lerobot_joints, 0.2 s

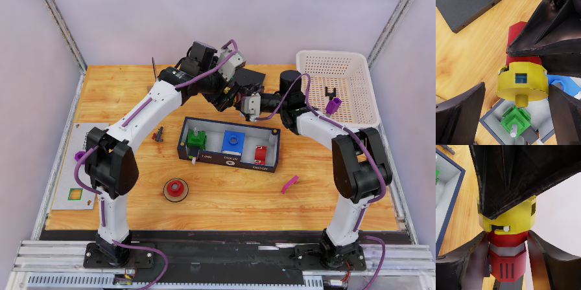R joints 18 107 69 18 -55 -69, 445 -30 200, 25 95 -20, 64 -1 77, 44. L joints -31 112 107 -36 15 18, 439 5 225, 48 -60 -64, -81 -58 -7, 73. Camera -171 17 974, 50 1 -87, 1 -100 0
{"right_j1.pos": 18.4, "right_j2.pos": 106.5, "right_j3.pos": 68.8, "right_j4.pos": 17.9, "right_j5.pos": -55.4, "right_j6.pos": -68.8, "right_grip.pos": 52, "left_j1.pos": -30.9, "left_j2.pos": 112.4, "left_j3.pos": 106.8, "left_j4.pos": -35.7, "left_j5.pos": 15.4, "left_j6.pos": 18.4, "left_grip.pos": 86}

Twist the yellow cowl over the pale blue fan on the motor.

{"right_j1.pos": 18.5, "right_j2.pos": 106.6, "right_j3.pos": 68.8, "right_j4.pos": 19.0, "right_j5.pos": -55.4, "right_j6.pos": -68.8, "right_grip.pos": 0, "left_j1.pos": -30.8, "left_j2.pos": 112.7, "left_j3.pos": 107.2, "left_j4.pos": -37.2, "left_j5.pos": 16.1, "left_j6.pos": 18.5, "left_grip.pos": 87}
